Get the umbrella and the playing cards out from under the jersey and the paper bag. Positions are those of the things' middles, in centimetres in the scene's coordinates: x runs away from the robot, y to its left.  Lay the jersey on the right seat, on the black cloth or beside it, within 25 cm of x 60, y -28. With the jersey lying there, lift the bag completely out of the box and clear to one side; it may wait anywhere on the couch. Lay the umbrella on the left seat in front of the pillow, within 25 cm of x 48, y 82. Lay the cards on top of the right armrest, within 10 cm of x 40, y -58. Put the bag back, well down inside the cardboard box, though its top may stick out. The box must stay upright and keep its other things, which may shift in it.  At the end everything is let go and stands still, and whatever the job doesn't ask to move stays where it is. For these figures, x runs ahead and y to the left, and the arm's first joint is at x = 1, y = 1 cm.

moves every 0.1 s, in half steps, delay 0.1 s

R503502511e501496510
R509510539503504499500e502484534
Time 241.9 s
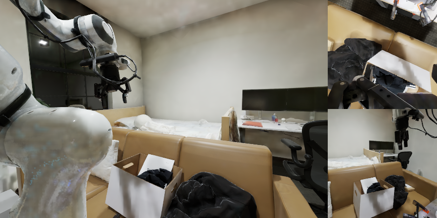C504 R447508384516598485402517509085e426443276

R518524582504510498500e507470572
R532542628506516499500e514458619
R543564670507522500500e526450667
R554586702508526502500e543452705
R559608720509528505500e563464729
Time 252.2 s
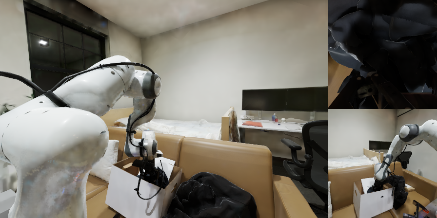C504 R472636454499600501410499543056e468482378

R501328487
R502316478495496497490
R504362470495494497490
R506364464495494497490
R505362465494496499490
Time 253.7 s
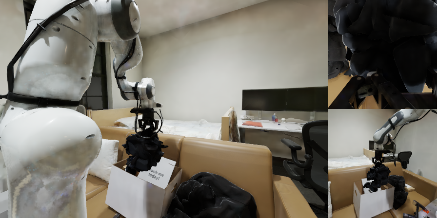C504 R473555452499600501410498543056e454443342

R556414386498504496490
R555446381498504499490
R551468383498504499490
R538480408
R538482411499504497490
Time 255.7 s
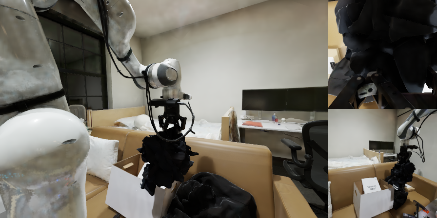C504 R507546399498600499417499556056e439435313

R582510470500502496490
R588514475
R600518475500502496490
R589512482
R595512483500502496490
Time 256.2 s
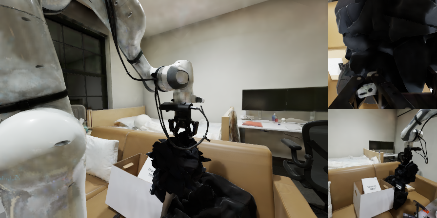C504 R519550393498600500419498559056e443435315

R600512486
R609514483499502494490
R596508486
R598510485498500496490
R601512485498500496490
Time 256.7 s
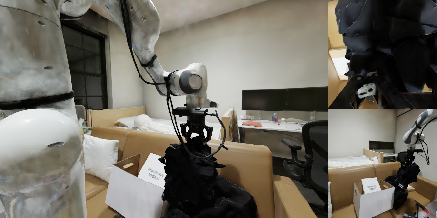C504 R532555389498600501421498562056e451436319

R610516481498502496490
R597512484
R598518483498500496490
R600522482496500495490
R607528479496502495490
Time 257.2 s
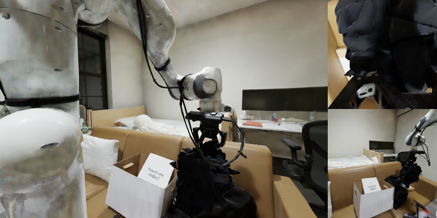C504 R545559385498600501423497564056e460438323

R593522482
R588536484
R584548486498498496490
R584560486499498494490
R573548489
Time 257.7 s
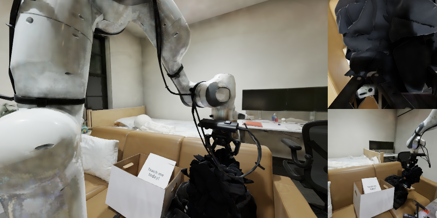C504 R557567382498600501425498566056e470442328

R562556491
R553564495
R549574497
R542560497
R538566500
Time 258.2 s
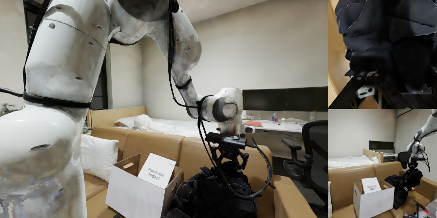C504 R563581380498600500425499566056e479447332

R535570500
R532580501
R529564502
R529568502
R530572504
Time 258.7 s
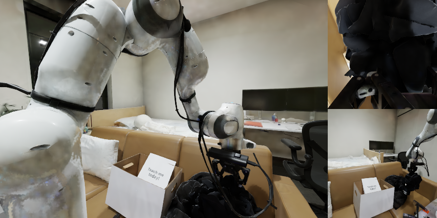C504 R564595379499600500425499566056e487454336

R530580504
R527566505
R527572505
R527578505
R526586507
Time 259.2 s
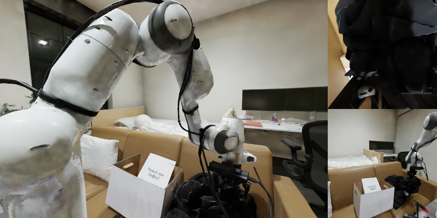C504 R565609379499600499425500566056e494461340

R525572509
R525574509
R524568510
R524564510
R524558510
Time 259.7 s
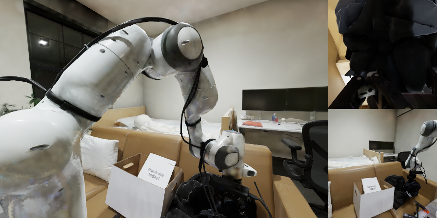C504 R566623379499600499425500566056e500470344

R524548510
R524532510
R521524511
R519522512
R517524510
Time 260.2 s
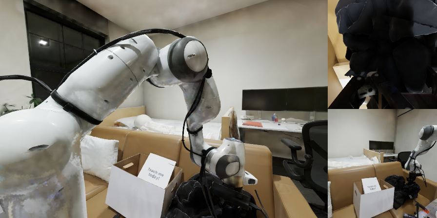C504 R567631379499600499425500566056e503476345

R515526509
R514528508
R514528508
R514526508
R512520507
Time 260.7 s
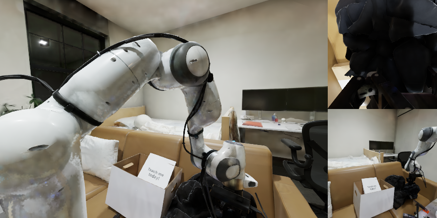C504 R568634379499600499425500566056e505479346

R512516507
R511512509
R511510509
R509510508
R509510508
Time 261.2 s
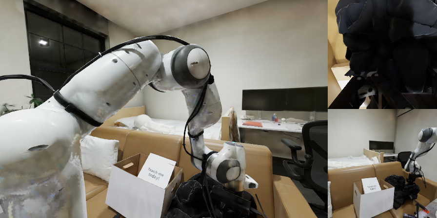C504 R568635379499600499425500566056e505480346

R509508505
R507506504
R505504503
hold
hold
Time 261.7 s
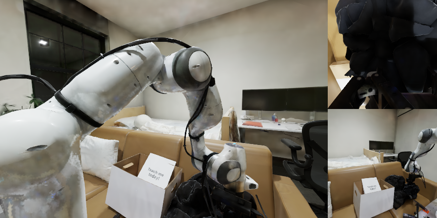C504 R569636380500600500424500565056e506481346

hold
hold
hold
hold
hold
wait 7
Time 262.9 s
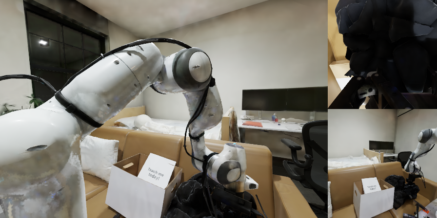C504 R569636380500600500424500565056e506482346

hold
hold
hold
hold
hold
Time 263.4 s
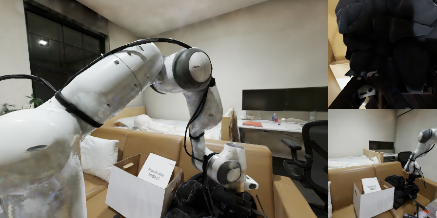C504 R569636380500600500424500565056e506482346

hold
hold
hold
hold
hold
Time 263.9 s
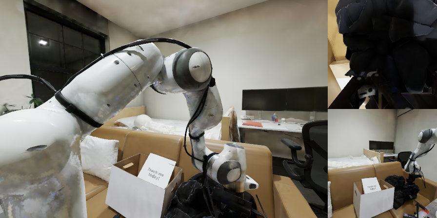C504 R569636380500600500424500565056e506482346

R499496497
R499494497
R499494497499502502518
R498492496499502502518
R498484496499500502529
R498476496499500502523
R498442496497500501514
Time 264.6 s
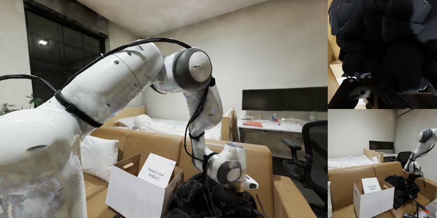C504 R570636380500600501424500566075e506481346

R496412495499500502505
R493372493
R491344492
R480328490
R471328487
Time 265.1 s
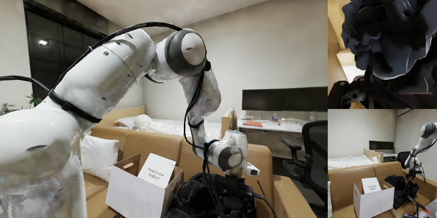C504 R572619382501600502424500565084e500471343

R434352492
R400376502496500502500
R380422511494498501500
R373458516
R377482513496498500500
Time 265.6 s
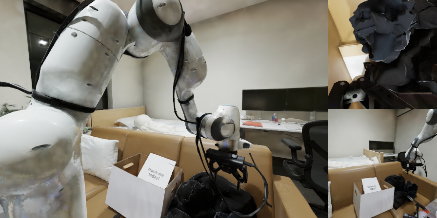C504 R562595385501600502423499564084e486454337

R412492505
R422496504
R425494508499500494500
R416494514500498493500
R432494512500498493500
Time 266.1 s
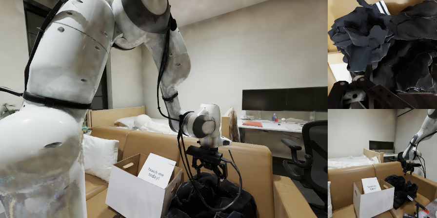C504 R544594389500600502422499563084e477448337

R426492513499498494500
R423492514499498494500
R414492517500498493500
R432492515500500493500
R427490516500500493500
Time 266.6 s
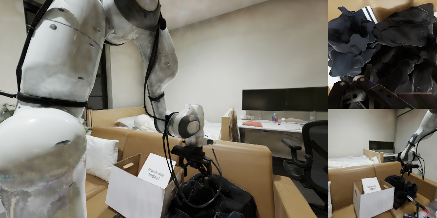C504 R529594393502600502421500561084e471445337

R424490517500500493500
R416492521500498493500
R431492516
R431492521
R429492527500498496500
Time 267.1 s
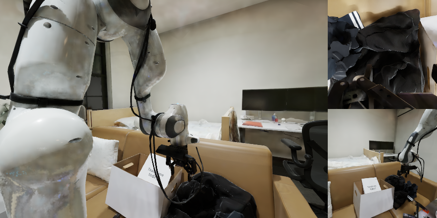C504 R515594397504600502420502560084e465443337

R422494534501498494500
R437494529
R439496535
R439496542501500494500
R434498553501498494500
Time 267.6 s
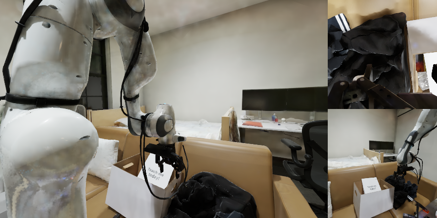C504 R502594402505600503419502559084e460442338

R447498545
R450500554
R456504564501498494500
R453506579501498494500
R464508570
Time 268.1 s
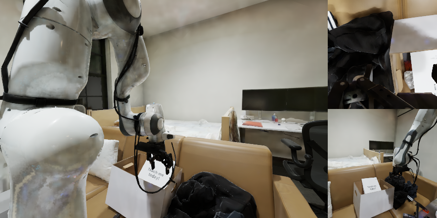C504 R491594411507600504418504557084e457442340

R465516575
R468520579498500496500
R466522589498498496500
R474520573
R473520575
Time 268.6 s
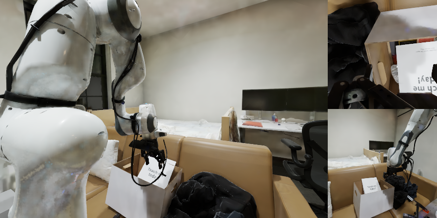C504 R482594424508599507417503556084e456445345

R472520579496500495500
R466520589496500495500
R473520575496500495500
R472522576494500494500
R472524579494498494500
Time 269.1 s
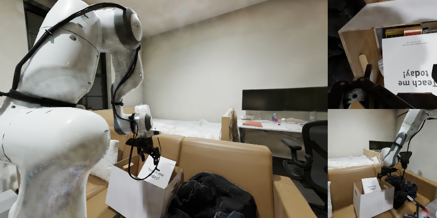C504 R474596436509599508416503555084e455448352

R467524588495498492500
R476522572497500493500
R474522576497500493500
R475524579495500492500
R472524588495500492500
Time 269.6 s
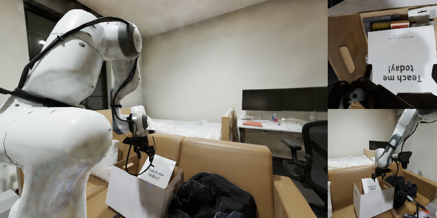C504 R467597449510599508415504553084e453453359

R480522575495500492500
R478524573495500492500
R482524571495500492500
R483522569495500492500
R484522563497500493500
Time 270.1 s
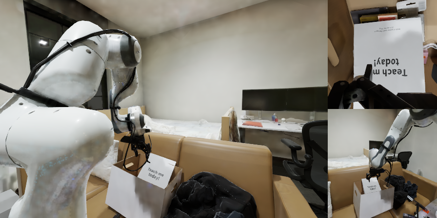C504 R460598460511599508414505552084e451458366

R490520555497500493500
R497520538497502493500
R501518533495502492500
R501516529495502492500
R499516528495502492500
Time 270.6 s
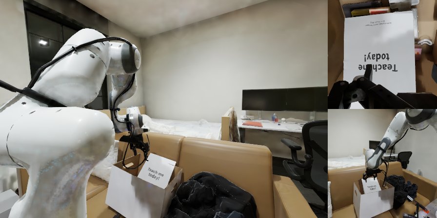C504 R456599468511599509414505551084e450463370

R499514528497502493500
R500516526497502493500
R500516526497502493500
R502516523495502492500
R505514519495502492500
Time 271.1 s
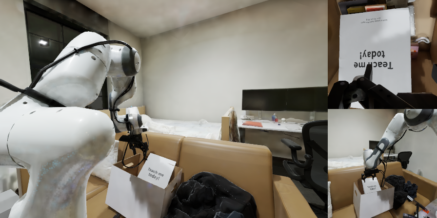C504 R455600471511599509414505551084e449464371

R508514514495502492500
R510514511497502493500
R511514509497502493500
R510512506497502493500
R509512508497502493500
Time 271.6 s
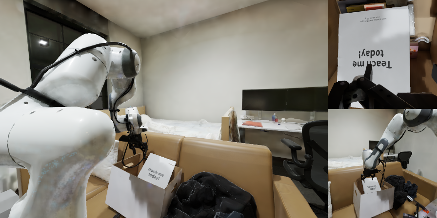C504 R454600472512599509414506551084e449466372

R506508506
R504504505
hold
hold
hold
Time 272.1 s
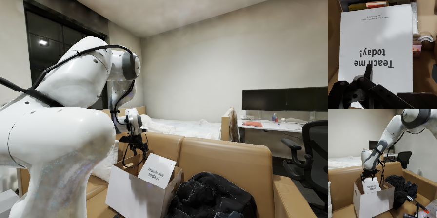C504 R455602473515599507415509551084e448468374

R499498497
R499498497
R499498497
R499498497
R499498497
R499498497
R499498497
R500498496
R500498496
R500498496
R500498496
R499498497
R499498497
R499498497
R505522508503500499500
R509544520507500497500
R513570536510500495500
R513592551514500492500
R513602562516500493500
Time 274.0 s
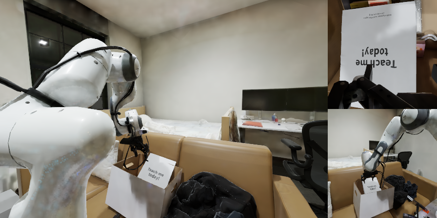C504 R457606474517598509415511551084e447470376

R514606572514502492500
R514604579512502491500
R514602584512504488500
R510578572511502493500
R509578574510502492500
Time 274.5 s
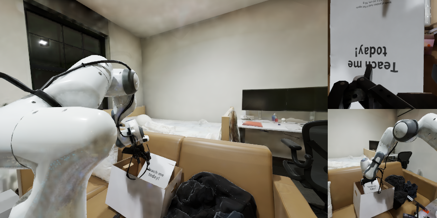C504 R460621481524596513417513554084e445484383

R512582576508504491500
R513572567505504491500
R517566553502504489500
R524556538500506488500
R529540525498508487500
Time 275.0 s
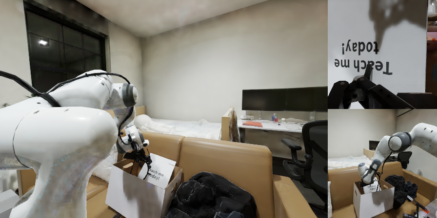C504 R463631488529595514419517556084e442497388

R532528513497510486500
R533522504495510485500
R534518498493512484500
R526518500496508488500
R524524503496508488500
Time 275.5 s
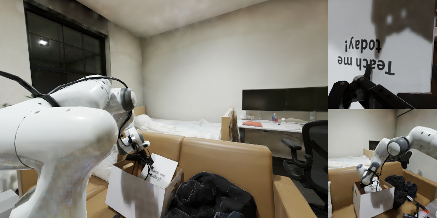C504 R468633488538592509424525560084e440502389

R523530505495508490500
R522532506495508490500
R520536510495508490500
R519538512496508488500
R516540512496508488500
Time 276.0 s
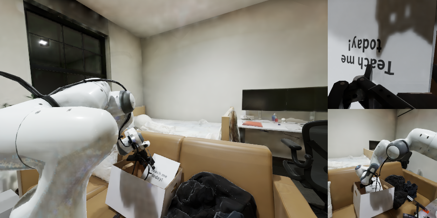C504 R472633488544590504429532563084e439505389

R512540515496506491500
R506536513497504493500
R502530513
R500526512
R499524509
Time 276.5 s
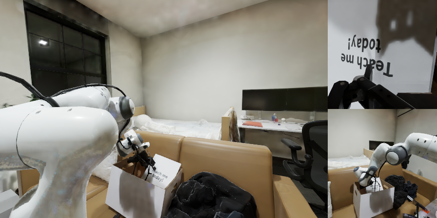C504 R474636488549587500433537564084e438512390

R499522506
R499520506
R497514505
R498508503
hold
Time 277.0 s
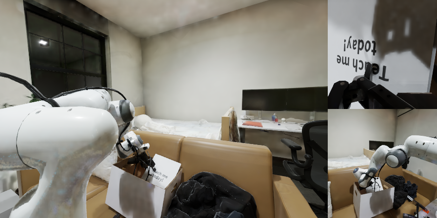C504 R474639489549587500433538564084e438515390

hold
hold
hold
hold
R512496491499500502479
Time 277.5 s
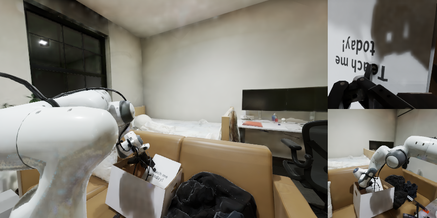C504 R473639490549587500433537565084e438516390

R526494485499500502479
R522480480499500502466
R512472477501498503476
R507462469501498503469
R504452467501496503473
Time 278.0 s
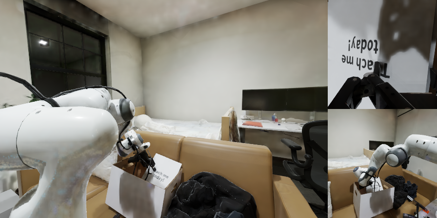C504 R474636489549587499435538565061e438513390

R500438462502496501466
R498428461502494501471
R493410458503494499462
R488398455503492499465
R484384450503492499460
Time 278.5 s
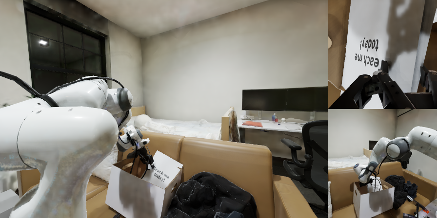C504 R473626484548588497435538566040e437500388

R477374446503492499464
R467362451500490507466
R456352457496486514469
R444340468489482521473
R431332474484480530476
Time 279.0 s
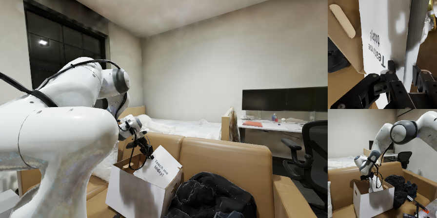C504 R474605480548588497435538566022e436482382

R435376479488484528479
R442374480487484529482
R449374483484482530485
R449358487481482535487
R453340492481482535488
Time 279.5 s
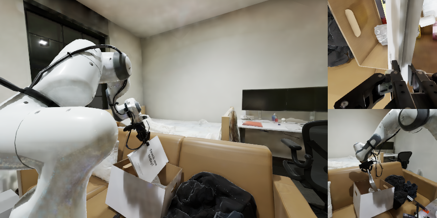C504 R466580479533594492424531557012e440469375

R458332495479484534488
R462334497480484532490
R454342495480484532490
R448350494480484532490
R439386488484472526490
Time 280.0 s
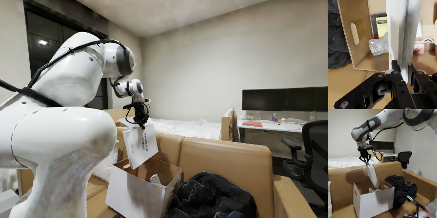C504 R458549478514597482414521547012e444464372

R434422485491460518490
R431464479495450511490
R428486468496446510490
R430492454497444505490
R433492445499442502490
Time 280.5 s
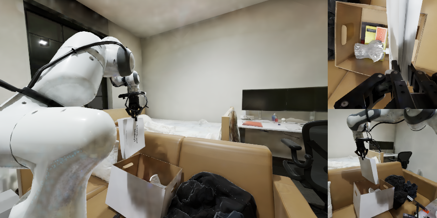C504 R444537476506598479403511523012e443463371

R437492442500442500490
R438494441503442499490
R441494440504440498490
R442496441506440499490
R443496439506440499490
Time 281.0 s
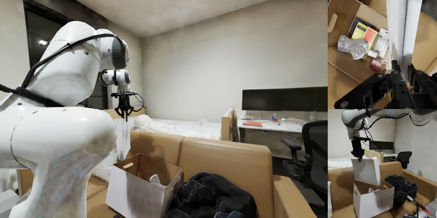C504 R430536469507598480401505488012e440457365

R443496439506440499490
R445498440506440499490
R445498440506440499490
R446498443506440499490
R446498443508440498490
